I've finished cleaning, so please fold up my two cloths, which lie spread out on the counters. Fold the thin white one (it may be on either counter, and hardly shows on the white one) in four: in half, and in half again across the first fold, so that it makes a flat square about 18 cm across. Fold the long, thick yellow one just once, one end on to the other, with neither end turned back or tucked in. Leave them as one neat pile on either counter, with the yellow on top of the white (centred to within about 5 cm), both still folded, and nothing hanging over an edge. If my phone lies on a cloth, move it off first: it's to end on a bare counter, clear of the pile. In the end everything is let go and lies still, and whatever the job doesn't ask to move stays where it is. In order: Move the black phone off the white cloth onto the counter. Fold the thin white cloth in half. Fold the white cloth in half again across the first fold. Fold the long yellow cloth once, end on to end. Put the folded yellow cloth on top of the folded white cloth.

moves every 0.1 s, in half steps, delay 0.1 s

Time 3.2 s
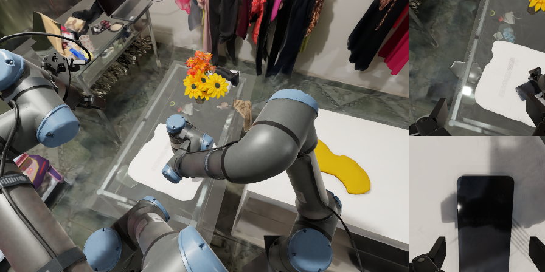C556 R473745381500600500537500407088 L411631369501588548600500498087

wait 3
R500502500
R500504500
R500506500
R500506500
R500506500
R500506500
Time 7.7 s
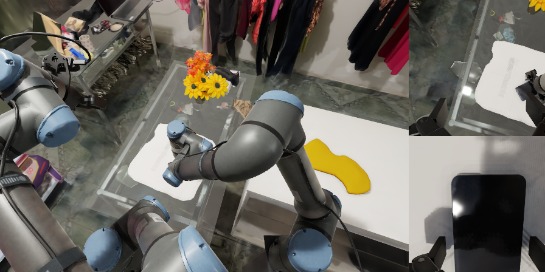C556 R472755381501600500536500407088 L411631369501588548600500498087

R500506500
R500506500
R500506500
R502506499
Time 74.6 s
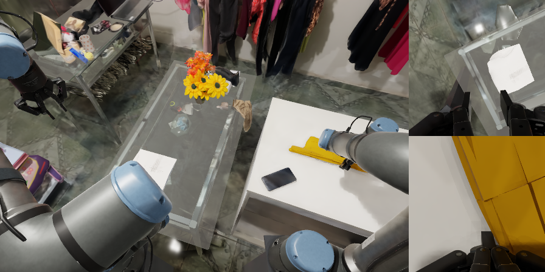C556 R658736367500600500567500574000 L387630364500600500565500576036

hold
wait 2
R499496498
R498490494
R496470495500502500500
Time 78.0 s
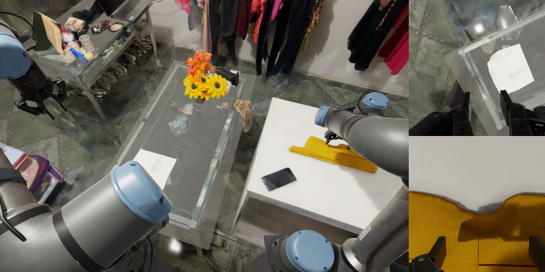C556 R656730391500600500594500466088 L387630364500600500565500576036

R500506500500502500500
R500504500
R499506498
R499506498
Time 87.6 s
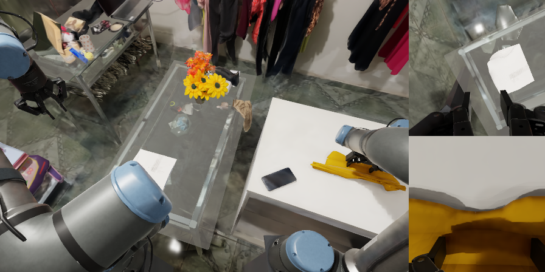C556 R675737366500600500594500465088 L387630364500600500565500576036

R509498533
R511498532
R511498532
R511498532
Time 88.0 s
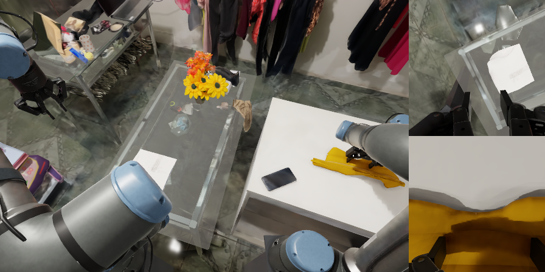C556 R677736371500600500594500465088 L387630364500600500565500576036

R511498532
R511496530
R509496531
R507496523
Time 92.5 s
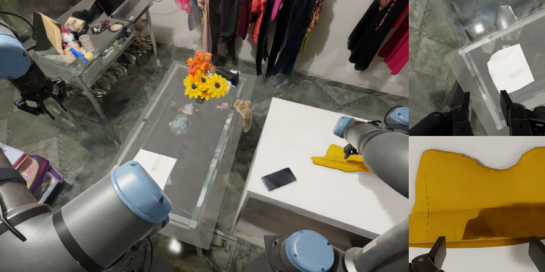C556 R667724368500600500594500465088 L387630364500600500565500576036

R505506496
R503506497
R503506497
R503506497
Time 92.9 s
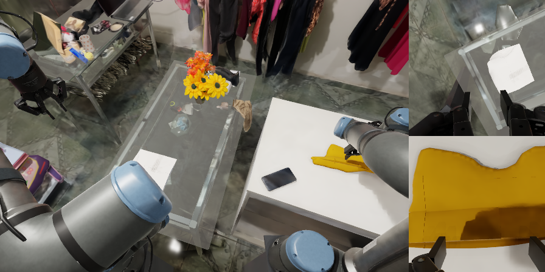C556 R668725368500600500594500465088 L387630364500600500565500576036

R503506497
R503506497500498500500
R503506495
R505506495
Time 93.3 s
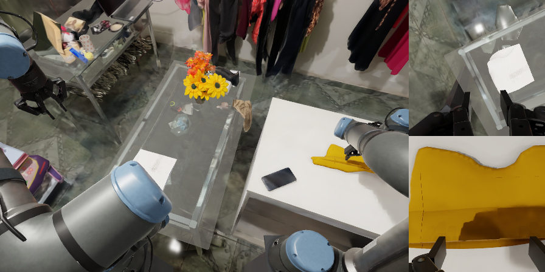C556 R669725367500600500594500466088 L387630364500600500565500576036

R503506497
R503506497
R503506497
R505506496
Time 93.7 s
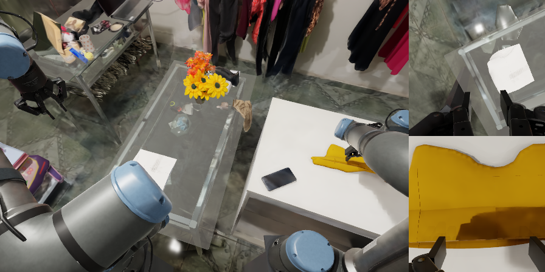C556 R669726367500600500594500466088 L387630364500600500565500576036

R505506496
R503506497500498500500
R503504497
R503506497
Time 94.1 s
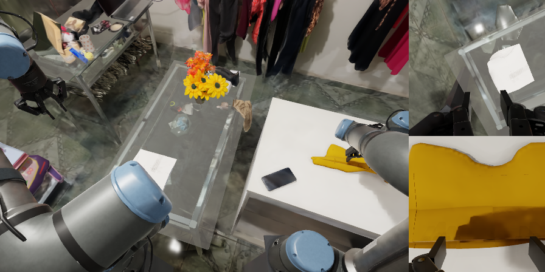C556 R670727366500600500594500467088 L387630364500600500565500576036

R503506497
R503506497
R503506497
R505506496
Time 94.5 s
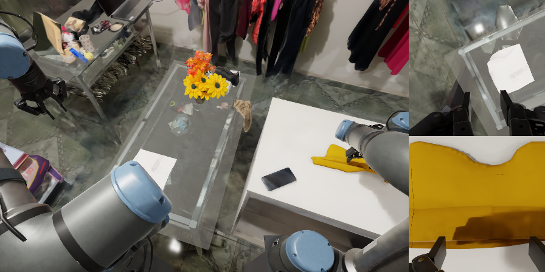C556 R670727366500600500594500467088 L387630364500600500565500576036

R503506497500498500500
R503506497
R503506497
R505506496
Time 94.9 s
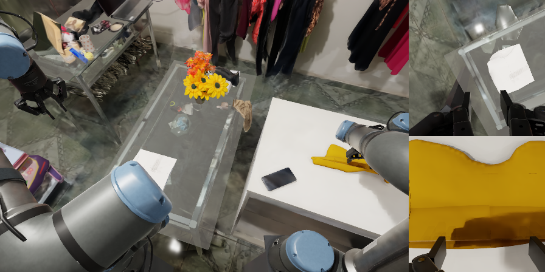C556 R671728365500600501595500468088 L387630364500600500565500576036

R503506495
R503506497
R501506498
R502508499
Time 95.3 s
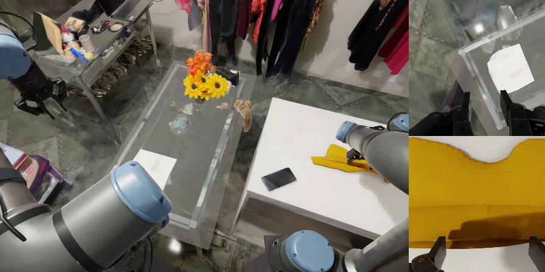C556 R671729365500600500595500468088 L387630364500600500565500576036

R502506499
R500508500
R500508500
R500508500
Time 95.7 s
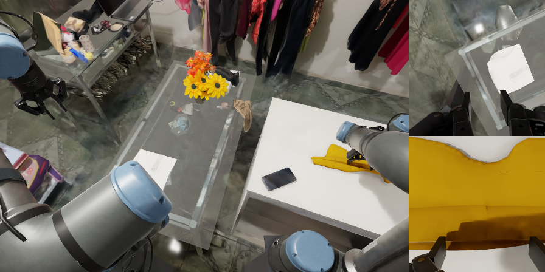C556 R672729365500600501595500468088 L387630364500600500565500576036

R500508500
R501506502
R501508502
R501506504
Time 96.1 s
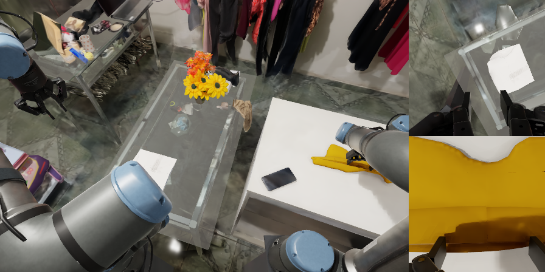C556 R672730365500600500595500468088 L387630364500600500565500576036

R501506504
R502504506
R502504506
R502504506
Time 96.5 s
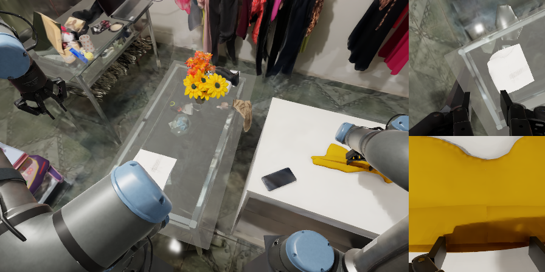C556 R672731365500600500595500468088 L387630364500600500565500576036

R502504506
R502504508
R502502506
R502504506
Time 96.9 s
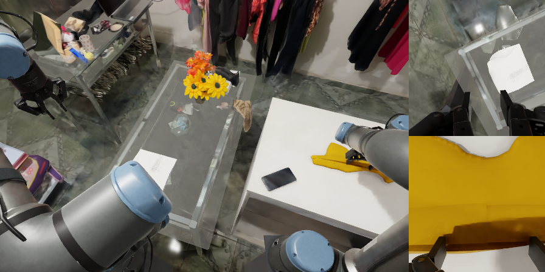C556 R672732366500600500595500468088 L387630364500600500565500576036

R502504506
R502504506
R502504506
R502504506
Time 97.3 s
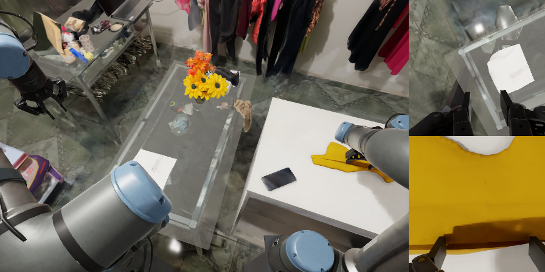C556 R672732366500600500595500468088 L387630364500600500565500576036

R502504506
R502504506
R502504506
R502506508
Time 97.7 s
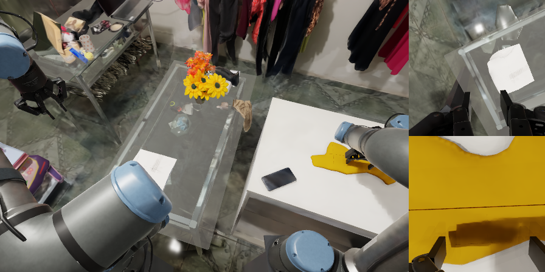C556 R673733367500600500595500468088 L387630364500600500565500576036

R502506506
R502506506
R502504506
R502504506
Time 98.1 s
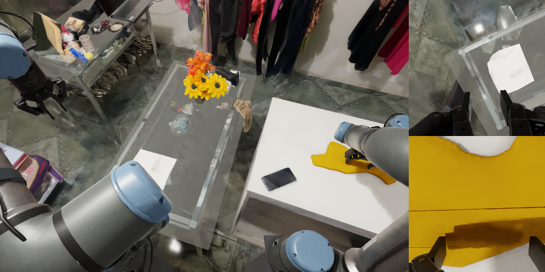C556 R673733368500600500595500468088 L387630364500600500565500576036

R502504506
R502504506
R502504506
R502506506
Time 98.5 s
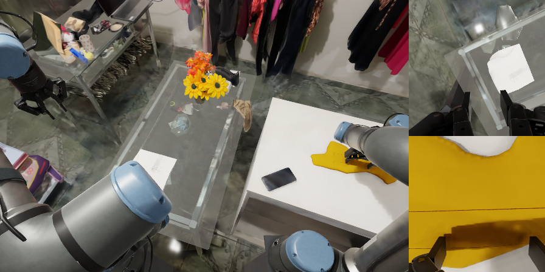C556 R673734369500600500595500468088 L387630364500600500565500576036

R502504506
R502504506
R502504506
R501506504
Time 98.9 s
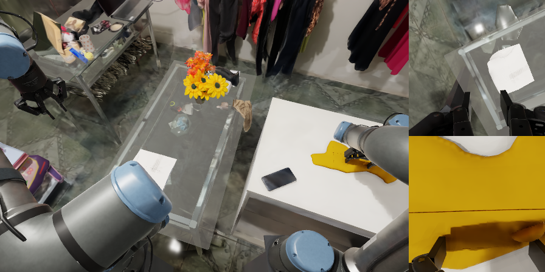C556 R673734369500600500595500468088 L387630364500600500565500576036

R502506506
R502506506
R502504506
R502504506
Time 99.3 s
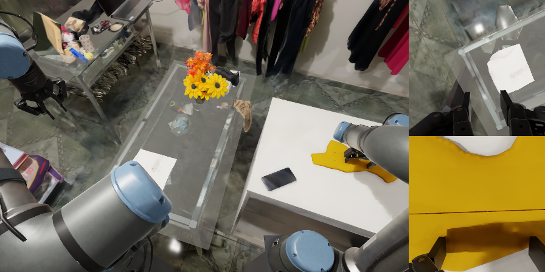C556 R673735370500600500595500468088 L387630364500600500565500576036

R502504506
R502506506
R502506506
R502506506
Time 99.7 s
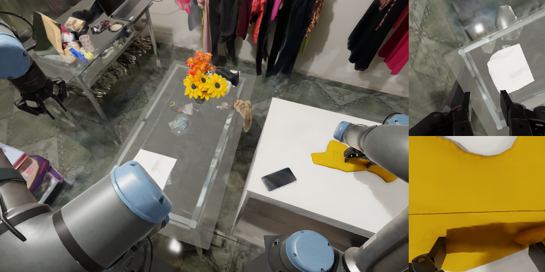C556 R674736370500600500595500468088 L387630364500600500565500576036

R501506504
R501504502
hold
hold
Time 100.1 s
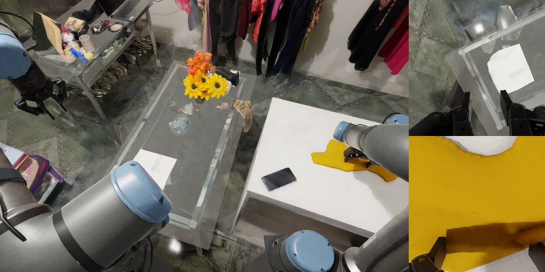C556 R674736371500600501595500468088 L387630364500600500565500576036

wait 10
R500490500
R500478500
R495458504500506500500
R490444507500512500500
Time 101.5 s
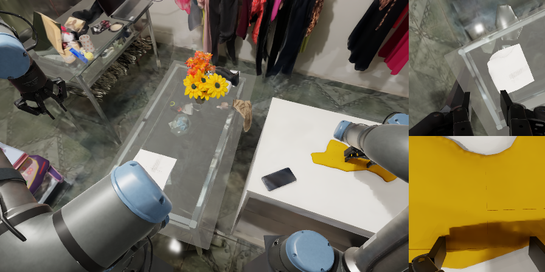C556 R674733371500600500594500467088 L387630364500600500565500576036

R470450513500534500500
R457464517500550500500
R442482521500568500493
R437490520500574500493
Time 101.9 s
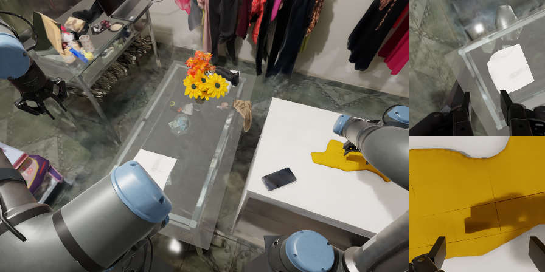C556 R667726373500600500582500443087 L387630364500600500565500576036

R433494521500578500491
R434494523500578500500
R434494523500578500494
R434496523500580500500
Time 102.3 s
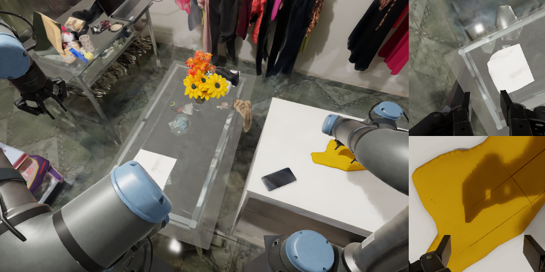C556 R655726377500600500545500411078 L387630364500600500565500576036

R433496521500578500493
R434496523500574500500
R441504519500558500500
R449512519502544499500
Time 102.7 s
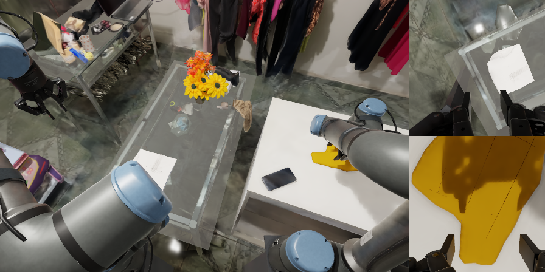C556 R643725381499600500500500400071 L387630364500600500565500576036

R466516512502524499500
R477516509500510500500
R490510503
R496506501
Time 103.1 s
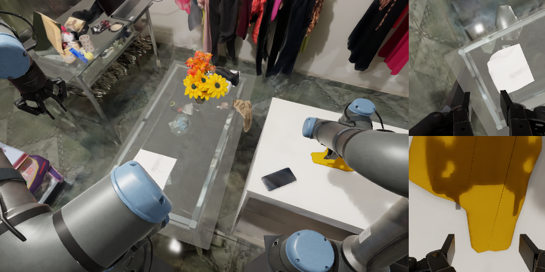C556 R638728383500600500490500401071 L387630364500600500565500576036

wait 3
R501504502
R502506501
R502506501
R502504501
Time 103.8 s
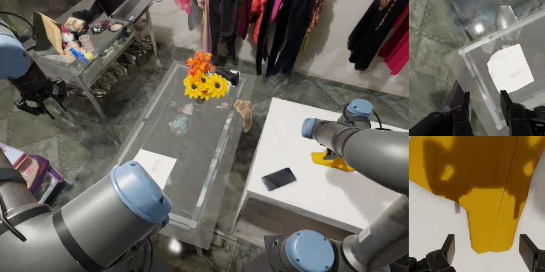C556 R638729383500600500490500401071 L387630364500600500565500576036

R502504501
R503504503
R503504503
R503504503
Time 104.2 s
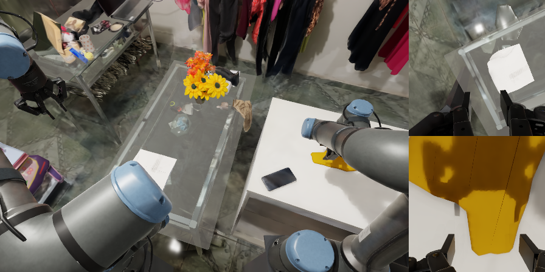C556 R638730383499600500490500401071 L387630364500600500565500576036

R502504501500502500500
R502504501
R503504503
R503504503
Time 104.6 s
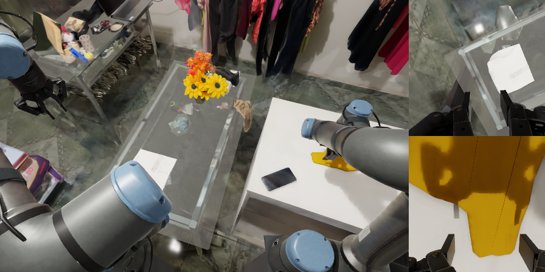C556 R639731383499600500489500401071 L387630364500600500565500576036

R503504503
R503504503
R504504501
R503504503
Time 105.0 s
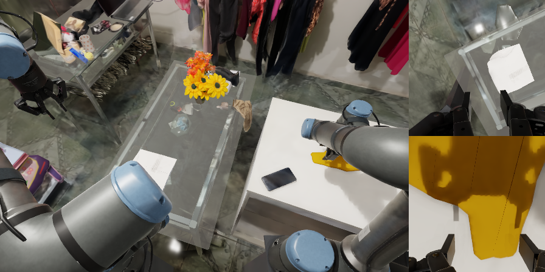C556 R639731384499600500489500401071 L387630364500600500565500576036

R502504501
R503504503
R503504503
R503504503499502498500
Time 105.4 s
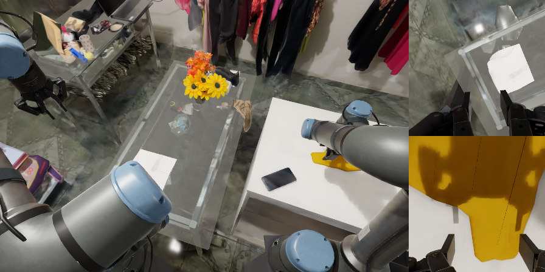C556 R639732384499600500489500401071 L387630364500600500565500576036

R502504501
R502504501
R502504501
R502504501
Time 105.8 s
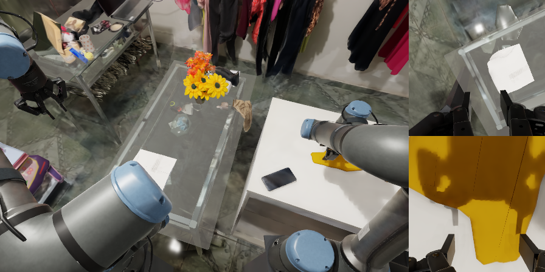C556 R640733385500600500488500401071 L387630364500600500565500576036

R502504501
R502506501
R501504502
R500504500
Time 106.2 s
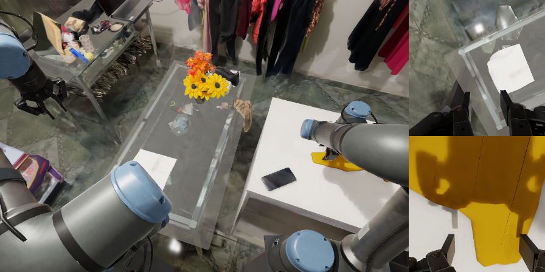C556 R640734385500600500488500401071 L387630364500600500565500576036

R499504498
R499506498
R500506500
R500506500
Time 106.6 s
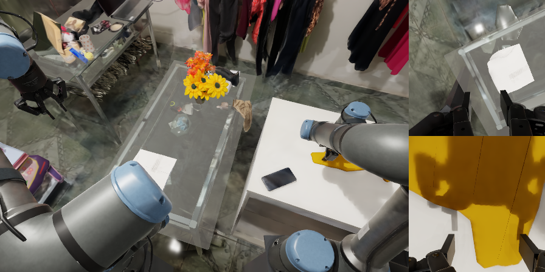C556 R640735385500600500488500401071 L387630364500600500565500576036

R500506500
R500506500
R500506500
R500506500
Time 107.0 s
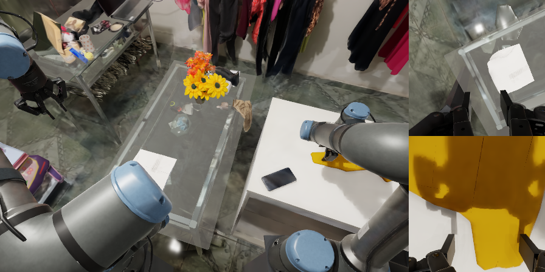C556 R640735385500600500488500401071 L387630364500600500565500576036

R499506498
R500500500
hold
hold
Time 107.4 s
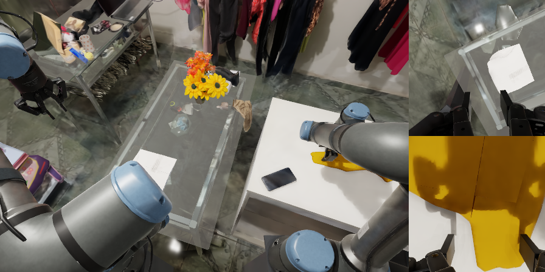C556 R640736385500600500488500401071 L387630364500600500565500576036

R500496500
R500494500
R500494500
R501494502
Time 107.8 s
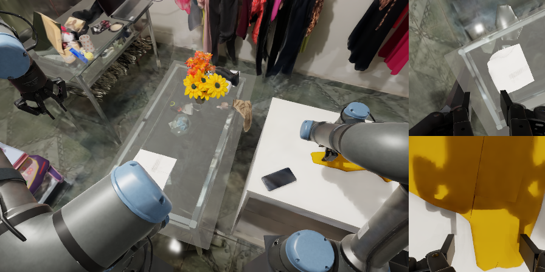C556 R640735385500600499488499401071 L387630364500600500565500576036

R501496502
R501496502
hold
hold
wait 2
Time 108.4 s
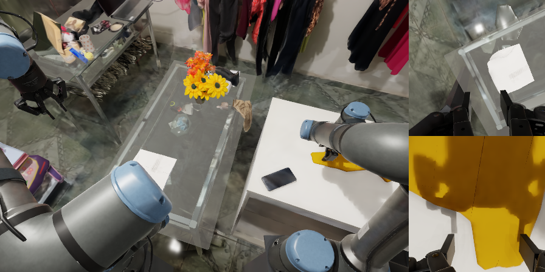C556 R640735385500600499488499401071 L387630364500600500565500576036

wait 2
R500492500500500500492
R500484500500500500492
R500486500500500500460
R500494500500500500460
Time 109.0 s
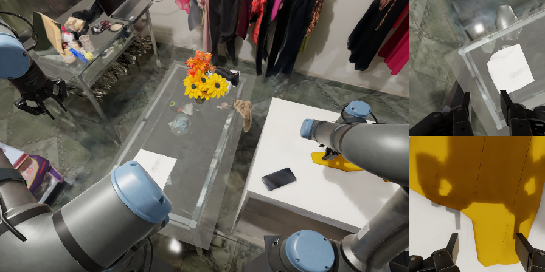C556 R640733385500600500488500401063 L387630364500600500565500576036

R500500500500500500460
R500500500500500500460
R500500500500500500468
R500500500500500500478
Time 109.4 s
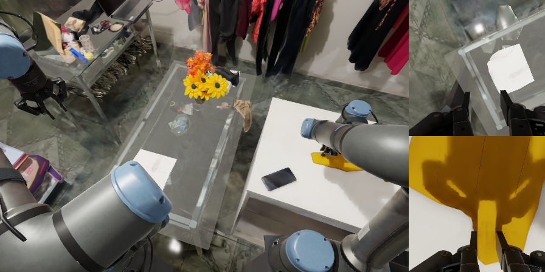C556 R640733385500600500488500401017 L387630364500600500565500576036

R500500500500500500483
R500500500500500500483
R500500500500500500483
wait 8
R500492500
R502484499
R504466501
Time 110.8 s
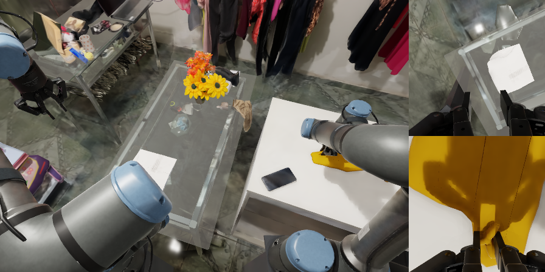C556 R640732385500600499488499401017 L387630364500600500565500576036

R508454500
R513436496
R517426495
R521406494
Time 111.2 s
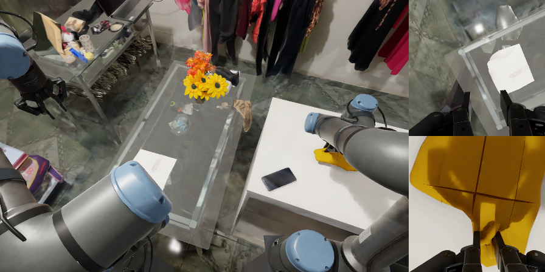C556 R642722384500600499488499401017 L387630364500600500565500576036

R525396493
R529376492502498499490
R533366491
R533356491502494501490
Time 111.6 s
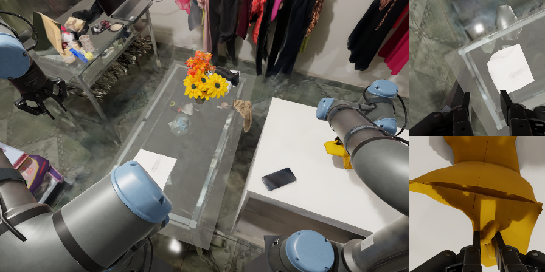C556 R647700383501600500489500401017 L387630364500600500565500576036

R535354490501492502490
R530356489500486500490
R526358490500486500490
R507372490500480500490
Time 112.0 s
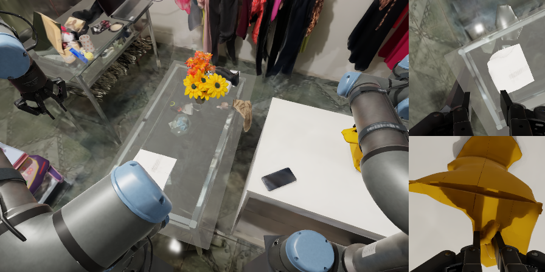C556 R652674381500600500496500400017 L387630364500600500565500576036

R493382491500476500490
R466400491500466500490
R454410492500462500490
R429428493500454500490
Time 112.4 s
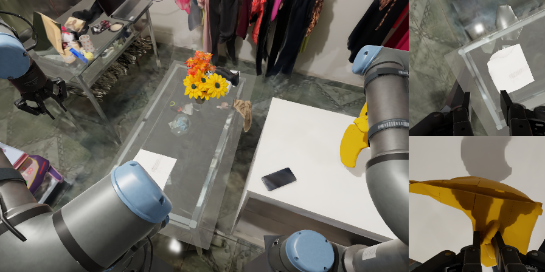C556 R648655380500600500515500401017 L387630364500600500565500576036

R417440495500452500490
R392458493500446500490
R379470493500446500490
R360484492500440500490
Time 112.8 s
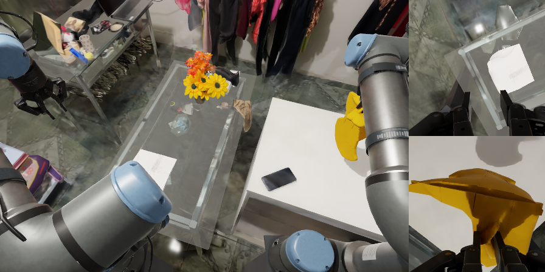C556 R630646379500600500546500411017 L387630364500600500565500576036

R354492492500438500490
R348498492500436500490
R348498492500438500490
R348498492500438500490
